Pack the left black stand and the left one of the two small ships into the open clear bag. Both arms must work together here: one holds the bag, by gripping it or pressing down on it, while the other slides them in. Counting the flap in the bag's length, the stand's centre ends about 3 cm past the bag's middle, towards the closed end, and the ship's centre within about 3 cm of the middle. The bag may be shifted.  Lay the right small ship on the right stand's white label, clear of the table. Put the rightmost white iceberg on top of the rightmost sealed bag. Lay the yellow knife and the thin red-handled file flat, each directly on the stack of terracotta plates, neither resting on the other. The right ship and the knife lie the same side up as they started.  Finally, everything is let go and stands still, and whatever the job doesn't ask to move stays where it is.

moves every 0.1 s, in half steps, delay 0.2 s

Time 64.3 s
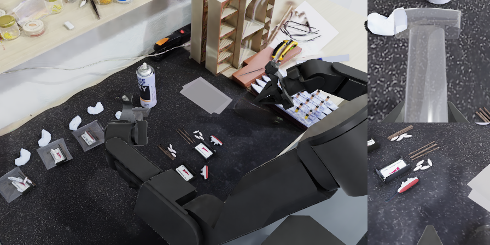C549 R547701441418558496496500600000e662692438 L461717426507568573600497493031e498679329

L516508497522510502490
L508496505514506501490
L501498510508502501490
L507502517506502501490
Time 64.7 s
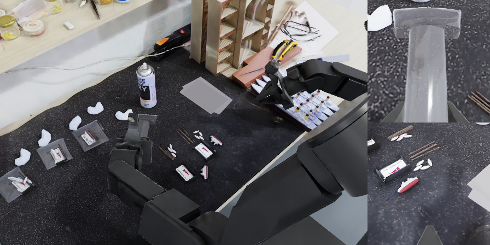C549 R547701441418558496496500600000e662692438 L464722421510559580599499489031e501680322

L508504519
L510502521506504501490
L510494523506504501490
L510494525504504500490
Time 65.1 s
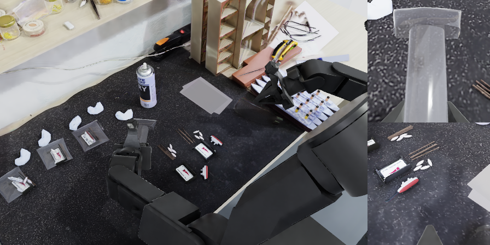C549 R547701441418558496496500600000e662692438 L463725420509558581599500489031e501680322

L510492527506504501490
L508494527506504501490
L505490529508502501490
L506490527
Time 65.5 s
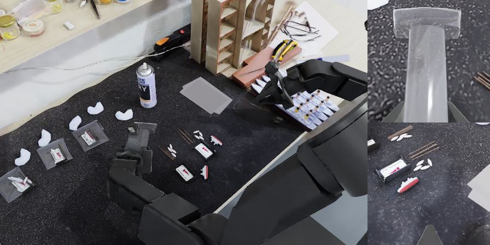C549 R547701441418558496496500600000e662692438 L464728419510558581599500488031e500680322

L506488527
L508490527
L508488527
L508488527
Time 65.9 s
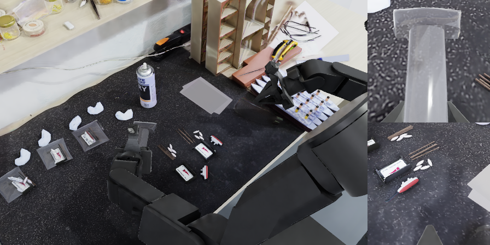C549 R547701441418558496496500600000e662691439 L464728419509557582599500489031e500680322

L506488525
L506488527
L508490527
Re504486524 L508488527
Re508472549 L506488525
Re508460567 L508488527
Re504458567 L508488527
R499496492e500454568 L506488527
R502496496e497446574 L508488525
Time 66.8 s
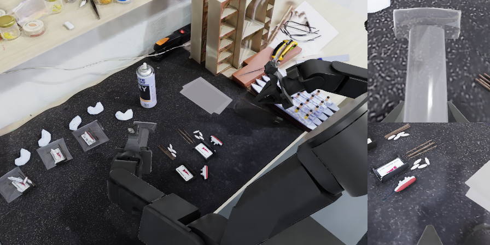C549 R547701441419558497496500600000e663687446 L464728419509557582599500489031e500680322

R504498502e495440578 L506488527
R506502503e495452560 L508488527
R504504502 L506488525
L506488527
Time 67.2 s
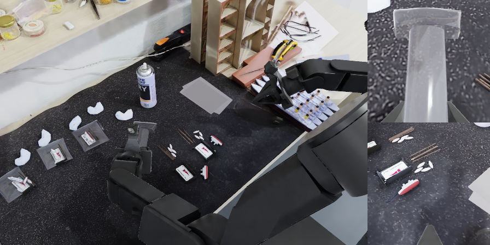C549 R547701441418558496494499600000e662680456 L464728419509557582599500489031e500680322

R502502504 L506488527
R503500506 L508488527
R502500504 L506488527
L506488525
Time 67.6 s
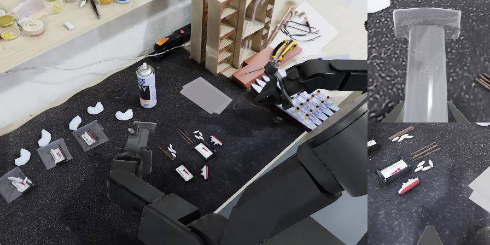C549 R547701441418558496495500600000e662678459 L464728419509557582599500489031e500680322

L508488527
L508488527
L508488527
L506484527
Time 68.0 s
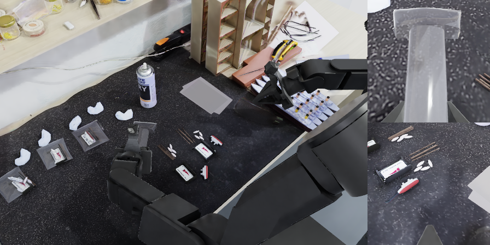C549 R547701441418558496495500600000e662677460 L464728419509557582599500489031e500680322

L508480527
L508480527504504500540
L508480527504504500540
L506480527506504501531
L505478529508504501511
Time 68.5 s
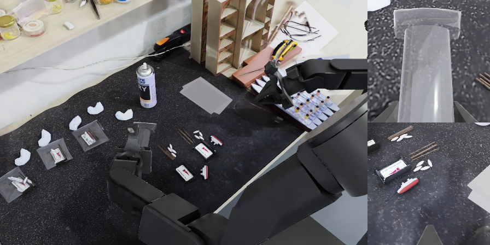C549 R547701441418558496495500600000e662677460 L463728419509559581599500489061e500680322

L507476529506504503500
L507474531506504503500
L508476527508504501500
L506478527506502501500
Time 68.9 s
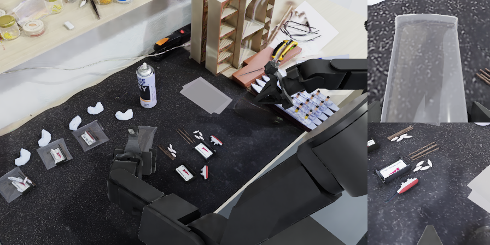C549 R547701441418558496495500600000e662677460 L464729419509559580599499489071e500680322

R476504498 L501456510
R450506497500502500500 L501430492
R456506500 L493448485504500504500
R448514497 L505470468500492504492
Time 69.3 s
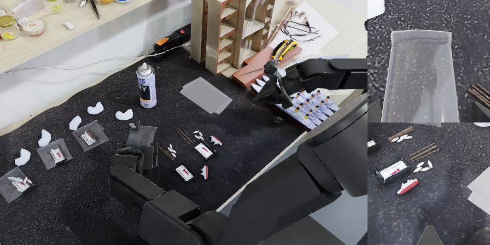C549 R544700441418557496495500600000e659678460 L465721423512557582599498487071e501680322

R440522503 L520482452494484499492
R425520507500504496500 L537470451498484502485
R420516497 L540472459498482502485
R424520499500504496500 L543474464498478502488
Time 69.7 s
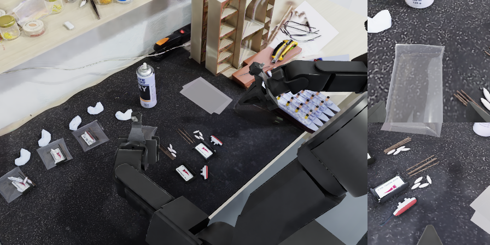C549 R532701440418557496496501600000e647682460 L469716417504559581600498496058e507684315

R427524503500506496500 L553484467498480500500
R426520501 L565488472500480498500
R426524501 L559486469498478500500
R426522501502502496500 L555484467498478502500
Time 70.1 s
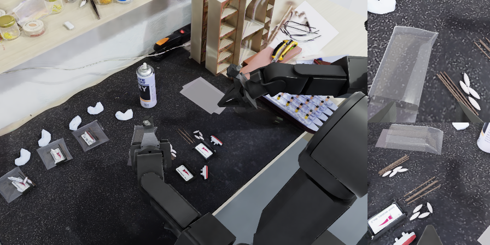C549 R518703439418557497497501600000e633684458 L476713410491562578599498513047e520689307

R424520501503504494500 L553484467498478500500
R424522499500504496500 L553484467498478500500
R426520497 L553486467498478500500
R428524501501504494500 L553488465498478498500
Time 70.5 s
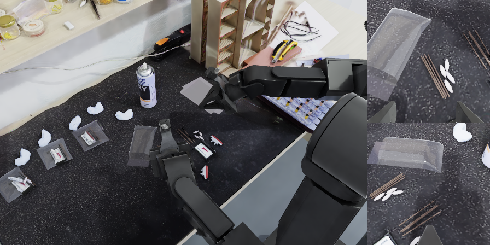C549 R504704439418558498499501600000e619684456 L486712404478564573595499530047e535694303

R426524501501504494500 L554488463498476498500
R426520499 L551488464496476498500
R430530498 L553490467496478498500
R438538500503502494500 L547490470498478500500
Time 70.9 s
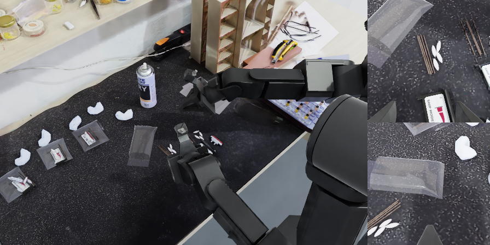C549 R491706438419558499500501600000e607682454 L494710399468566567590499544047e549697301

R448540501501504492500 L545494472498482498500
R458532500501502494500 L540498478498486496500
R470532499 L523508488498492498500
R478532502 L514518495498496498500
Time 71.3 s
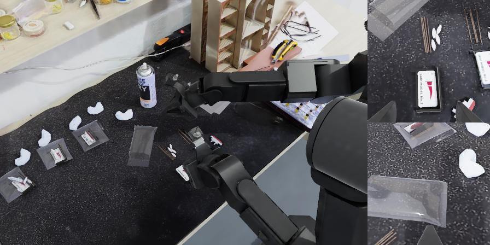C549 R479710438419559500500501600000e595679451 L502709393457568560582500558047e564698302

R484532499 L507526495
R484524497 L509530495496496496500
R486520495 L509534491495496493500
R486518495e478486498 L511534493497496494500
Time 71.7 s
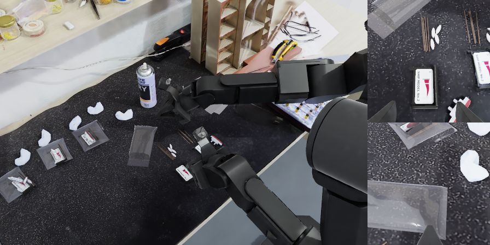C549 R475714439420560500501501600000e591677449 L503709393455567559580501560047e568699302

R486520495e478484500 L509532493494496495500
R486520497 L511536493494498495500
R490516497 L511528495496500496500
R495512493 L509526489495498493500
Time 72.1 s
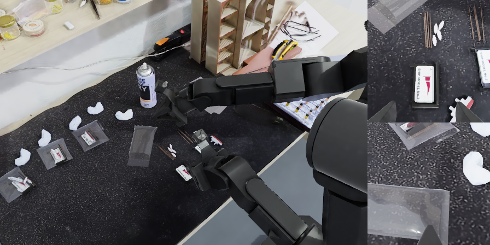C549 R473716439420559501501500600000e588675449 L503711394454566559579500561047e569699303

R497508494 L507522491494498495500
R497506494 L507520491494500495500
R497506494 L507520491496500496500
R499504494 L507518491
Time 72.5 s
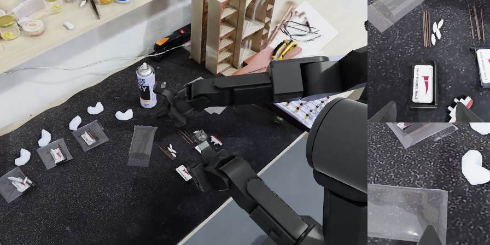C549 R473717439420560501501500600000e587674449 L503712394454567558579500561047e570699303

R500502496 L505516492
L502508496
hold
hold
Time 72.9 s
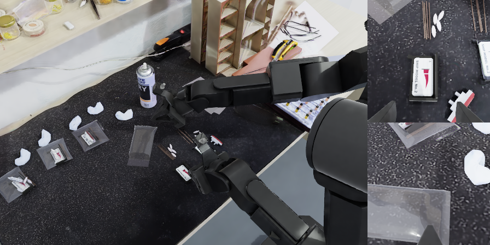C549 R472717438420560500501500600000e586674448 L504715393455569557579500562047e570698303

hold
R492520497 L491522505494500497500
R484538497 L485542511493502493500
R490536499 L485534511494502495500
R495526508 L480522516496500500500
R497520512 L480520516496500500500
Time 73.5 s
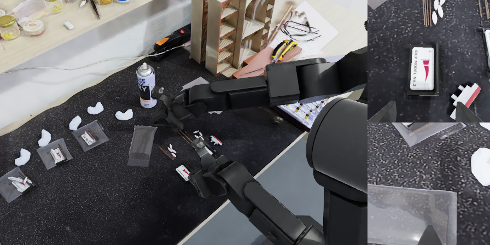C549 R470722436420560499500501600000e584674446 L504721393459573555579499561047e569699304

R497518508 L483518514
R498518502 L485514515
R498516502 L487512513
R500518504e488488503 L487512513
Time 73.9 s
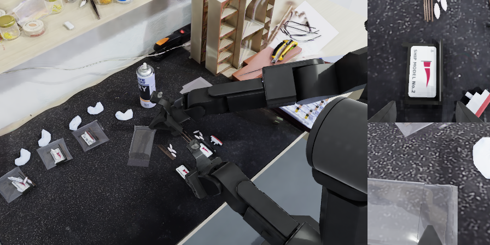C549 R470725437420560500501501600000e582673445 L502726394460575553579499562047e567700306

R500510504e491488505 L487502511
R501508506 L487500511
R501512506 L487502513
R501516506 L487506513
